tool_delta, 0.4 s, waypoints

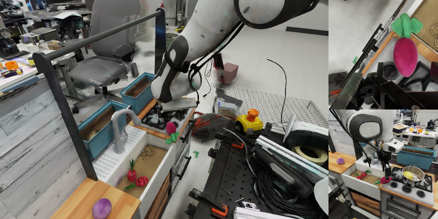R 39 602 707, 2 100 6, -98 3 -19, 73. Camera 695, 0 60 80, 100 0 0

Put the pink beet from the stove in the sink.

R491513539497501501499
